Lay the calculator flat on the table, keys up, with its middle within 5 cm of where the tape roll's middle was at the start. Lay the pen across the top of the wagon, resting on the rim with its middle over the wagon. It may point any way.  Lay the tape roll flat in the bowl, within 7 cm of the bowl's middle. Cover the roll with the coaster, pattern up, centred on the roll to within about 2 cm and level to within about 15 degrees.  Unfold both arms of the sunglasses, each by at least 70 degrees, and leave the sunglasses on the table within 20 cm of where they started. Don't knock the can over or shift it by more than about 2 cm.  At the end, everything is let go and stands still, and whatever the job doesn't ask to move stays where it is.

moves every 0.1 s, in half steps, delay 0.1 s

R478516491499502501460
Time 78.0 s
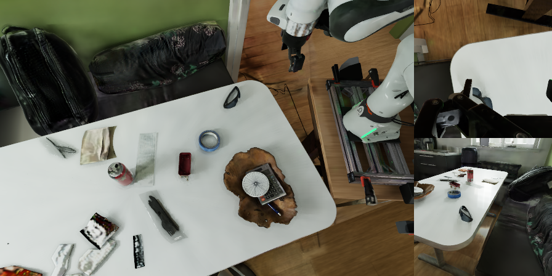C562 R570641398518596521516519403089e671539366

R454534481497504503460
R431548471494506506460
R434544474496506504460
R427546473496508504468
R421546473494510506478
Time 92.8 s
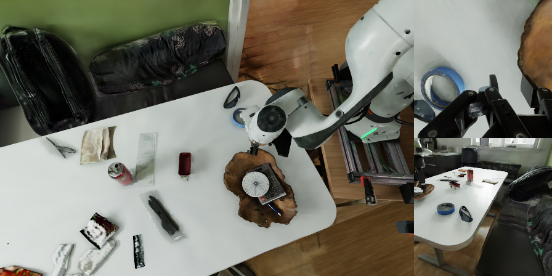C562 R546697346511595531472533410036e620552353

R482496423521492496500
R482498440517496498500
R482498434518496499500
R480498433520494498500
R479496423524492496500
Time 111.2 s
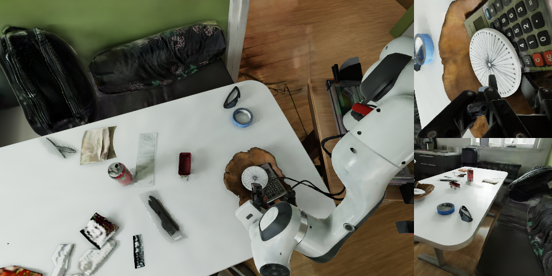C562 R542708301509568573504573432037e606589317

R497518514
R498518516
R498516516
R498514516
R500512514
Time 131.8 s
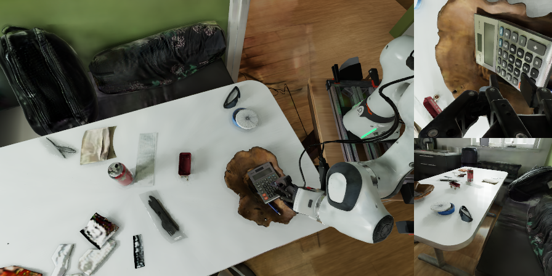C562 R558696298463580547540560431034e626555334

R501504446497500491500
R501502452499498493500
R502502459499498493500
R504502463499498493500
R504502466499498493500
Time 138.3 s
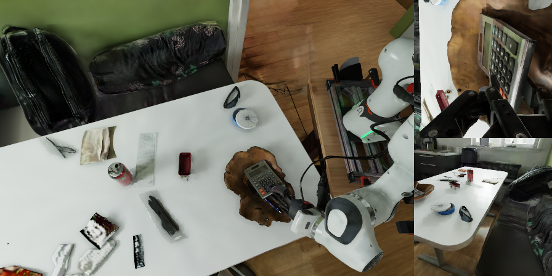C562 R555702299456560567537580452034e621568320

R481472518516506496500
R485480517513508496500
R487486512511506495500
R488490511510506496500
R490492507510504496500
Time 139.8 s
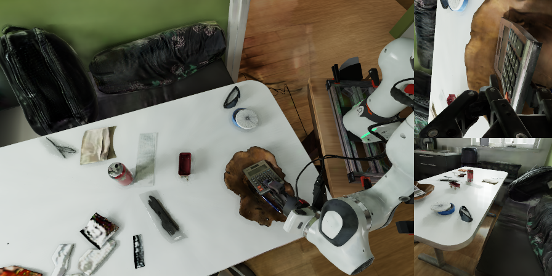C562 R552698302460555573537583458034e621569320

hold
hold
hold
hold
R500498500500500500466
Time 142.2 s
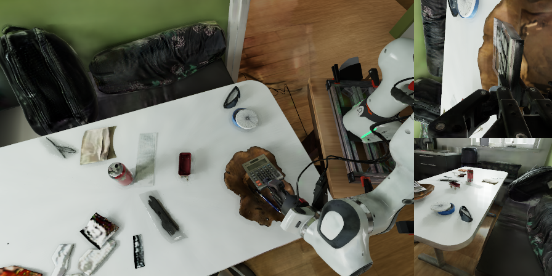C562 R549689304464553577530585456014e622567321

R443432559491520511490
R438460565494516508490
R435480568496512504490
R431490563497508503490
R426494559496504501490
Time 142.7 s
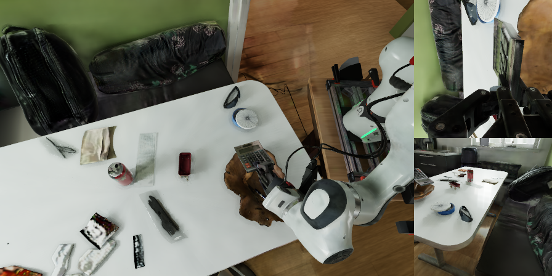C562 R538677316472553580517585450014e621562327

R438498540
R434500538496500504490
R428500541
R418500548498500504490
R430504539
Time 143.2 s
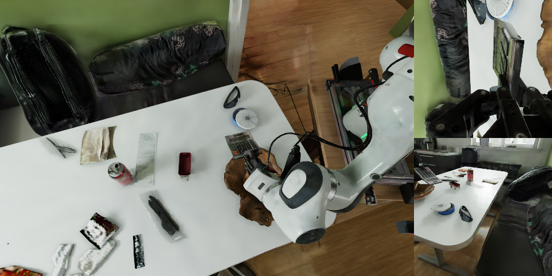C562 R528675326475554581514584448014e617563330

R424504542497498503490
R420506543498498504490
R414504549498498504490
R426504538
R423506541498498504490
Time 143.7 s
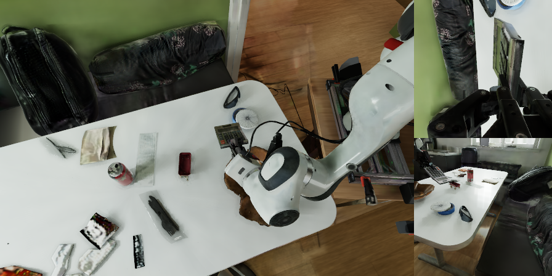C562 R517674336478554581511584447014e613565333

R420504543498498504490
R411502549498498504490
R424504539
R428520538498498504490
R434532532
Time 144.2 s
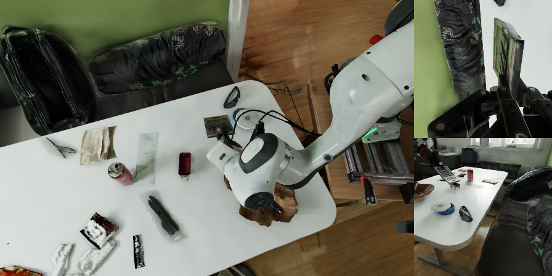C562 R506673345480554582508584446014e609568335

R436540528
R443538524500496503490
R454540513
R463538505
R472536499500494503490
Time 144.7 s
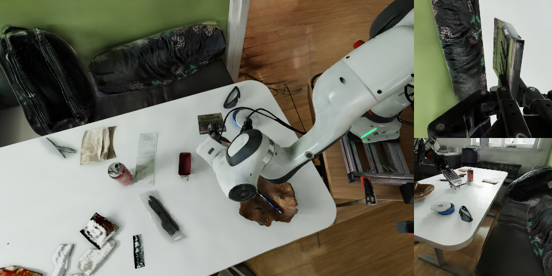C562 R500678351481554582506584446014e604573335

R475532497500494503490
R476530498500494503490
R477528499498494504490
R479528501498494504490
R479528501498494504490
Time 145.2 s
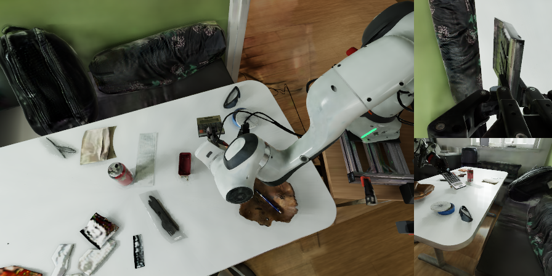C562 R499683350481554582508584446014e602576334

R479522501500496506490
R479518501500496506490
R479512501498496507490
R480510502498496507490
R482508501498496507490
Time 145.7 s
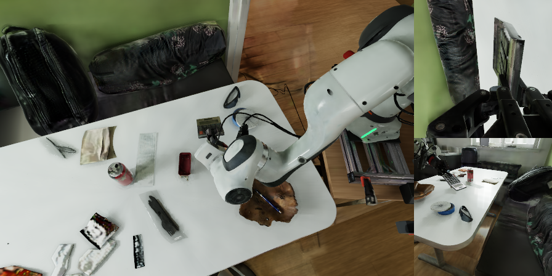C562 R499685350481554582508584447014e601578334

R482508501498496507490
R484508501498496504490
R490508501
R494504500
hold
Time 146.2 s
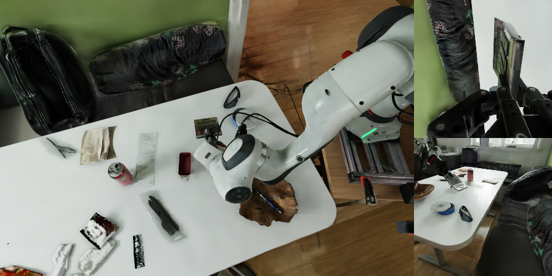C562 R497686351479554581507584446014e600578334

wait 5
R503518500
R503538500
R503554500
R500564500
R497564500
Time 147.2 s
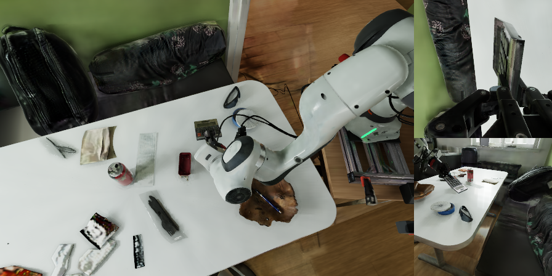C562 R497691350478554581508584446014e599581334

R494556500
R493546501
R493536498
R493528498
R494522497
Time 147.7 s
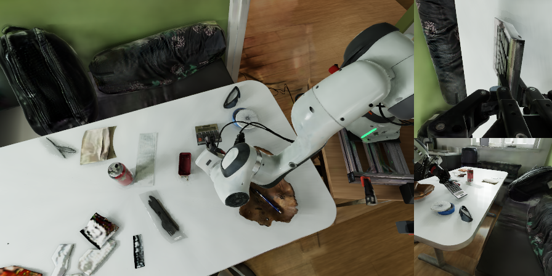C562 R497700350478554581508584446014e597587332

R494516497
R496516496
R497516494
R500518492
R502516493
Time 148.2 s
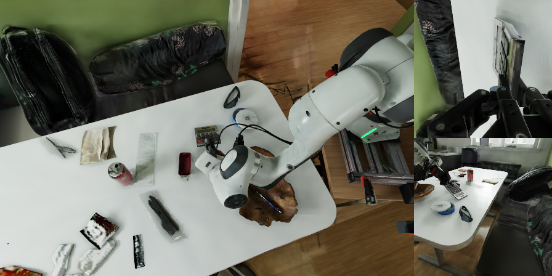C562 R496703350478554581507584446014e596589332

R502514493
R503514494
R503514494
R503512494
R503512494
R504512496
R504510496
R503508497
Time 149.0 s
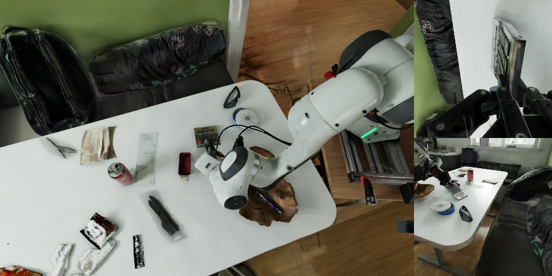C562 R496704349478554581507584446014e596590331

R504508499
R503506500
R503504500
hold
hold
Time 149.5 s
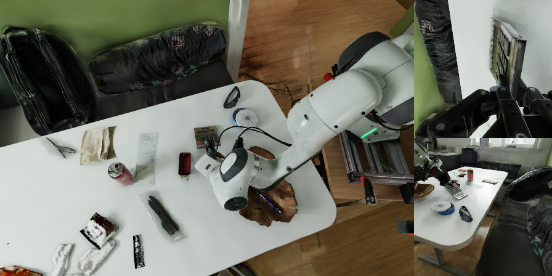C562 R496705348478554581507584446014e595591331

hold
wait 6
R503508500494502500516
R503516497492502500516
R503524497487502498516
R500522497486500500508
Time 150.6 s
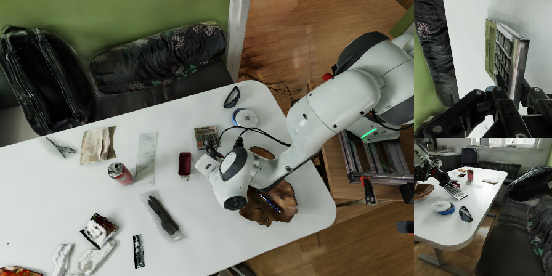C562 R497707348479556580507582444026e595591332

R497520494476498498507
R497520491463498496507
R502516490456498495510
R506506492453496495500
R510496482466494494500
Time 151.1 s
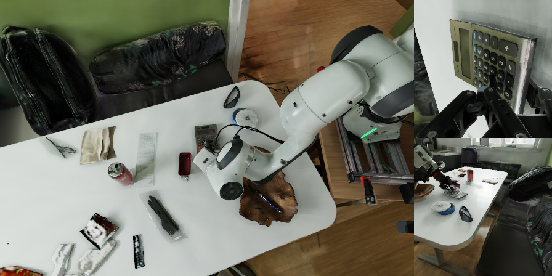C562 R496714347481571568506570429039e593590337

R516496471480492494500
R519492459492492494500
R522488451497492494500
R519464459500492494500
R516438474502492496500
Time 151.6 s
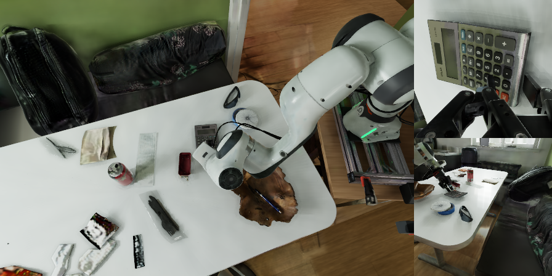C562 R496715342482579558506560420041e593586342

R524398482499500496500
R537364487496508496500
R560372476489520494483
R580394465483528494483
R571430476487520493485
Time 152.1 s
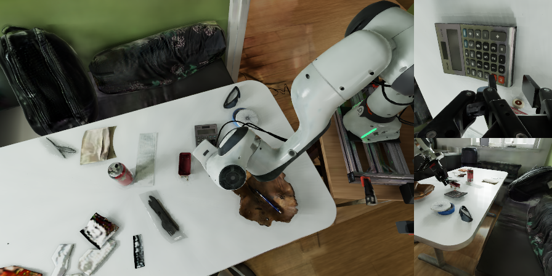C562 R499702335486584553499554416034e597578342

R577456474486524494495
R583472471483532497500
R567480480489526497500
R571478473487528498500
R579476466484532498500
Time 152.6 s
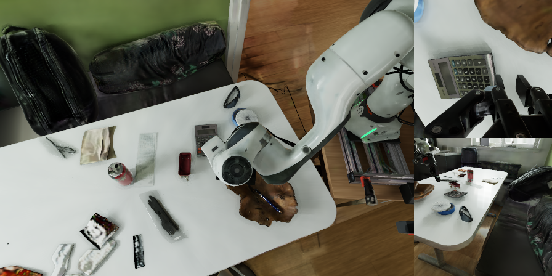C562 R510697327497590543485542411024e602571344

R566476476487524498500
R570474472484526498500
R574476465482532498500
R561478475486524500500
R566480470484526501500
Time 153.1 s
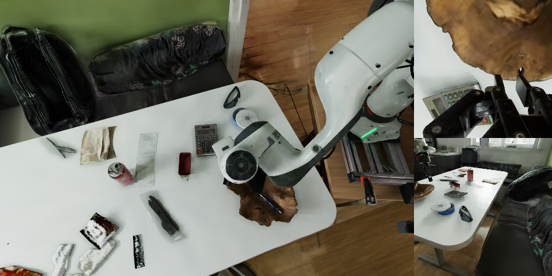C562 R520697319506595532467532411024e604567345

R573482464480532502500
R561482475486524502500
R567480472483528502500
R573480464480532502500
R561482475484524501500
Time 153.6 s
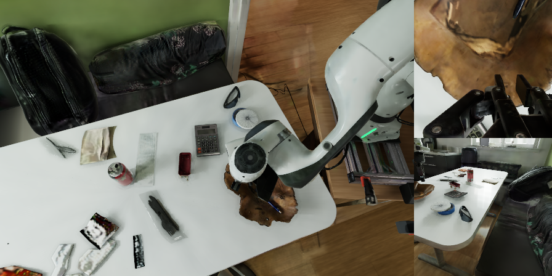C562 R530697310511598518450521416024e608563347

R567486472484526501500
R573490466480532502500
R577498462477536502500
R574502468480534502500
R566502479484528501500
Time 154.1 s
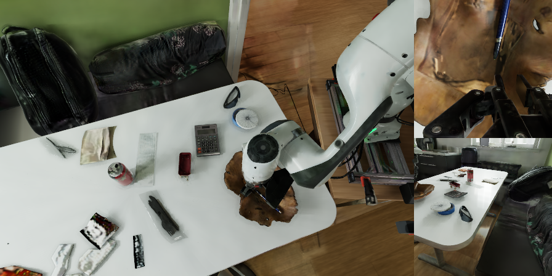C562 R541698300514599500433510426024e612559348

R545496493491518503500
R538496497494514503500
R533496497494514503500
R531496495494512503500
R530496496494510503500
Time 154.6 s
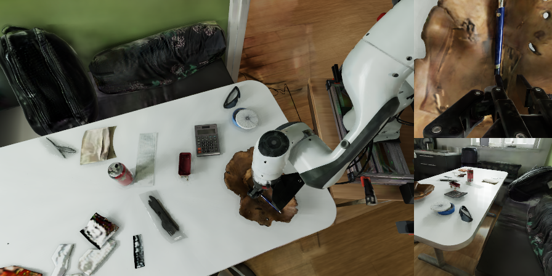C562 R547701296514599490424504436024e613558349

R527496499496508501500
R525494501496508501500
R525494501496508501500
R524494499497508503500
R521492502
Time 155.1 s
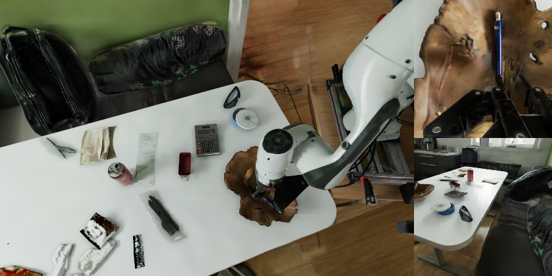C562 R550703294513598485419502441024e613557349

R518490505
R513488507
R511486509
R511486509
R511486509
R510486507
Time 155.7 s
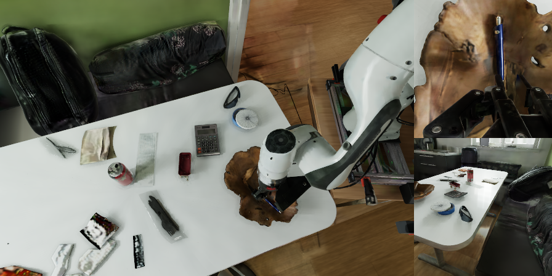C562 R552703293512598484418501443024e614557349

R508488506
R506492503
hold
hold
R499504499
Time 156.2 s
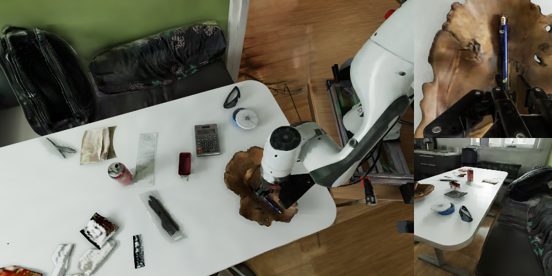C562 R553701294511598485418501443024e616555350

R496504498
R496504498
R496504498
R496504498
R496504498
R494504500
R494504500
R496504498
R496504498
R497504497
R497504497
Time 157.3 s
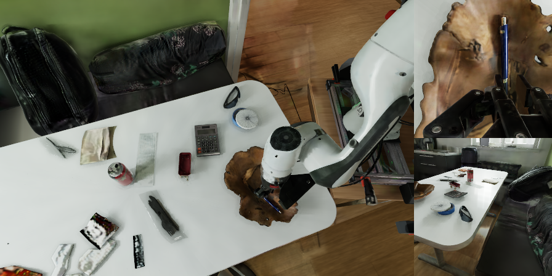C562 R553701294511598485418501442024e616555350

hold
hold
hold
hold
hold
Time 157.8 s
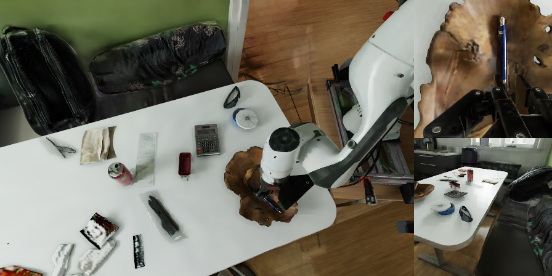C562 R553702294512598485418501442024e615556349

hold
R502520496500494500500
R502536490500492500500
R502548487500490500500
R500544489497490500500
R499540490497492500500
R497534494499494501500
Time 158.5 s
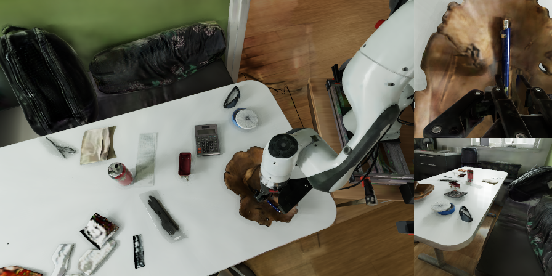C562 R554708292512598485420501440024e612559348

R497528494499494501500
R496520496499494501500
R497518497
R497518497
R499520499
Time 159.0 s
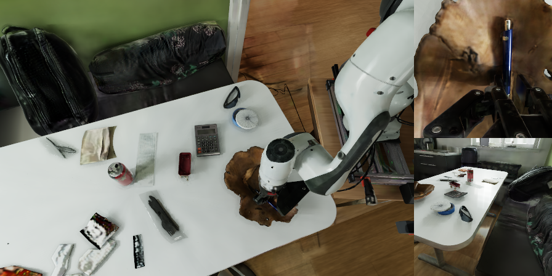C562 R554712292513598485420501440024e609562347

R500520497
R499516499499496501476
R499510499499496501476
R501506501500496500478
R500504500500496500489
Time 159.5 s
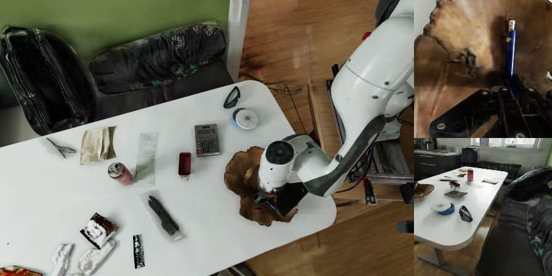C562 R554715291512598485420501440011e608563346

R500504500500496500489
R499504501500496500489
hold
hold
hold
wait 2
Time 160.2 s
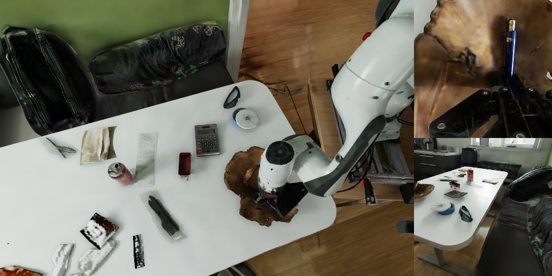C562 R554715291512598485421501439011e608563346

hold
hold
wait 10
R500468500
R501432501
R486396508501486501490
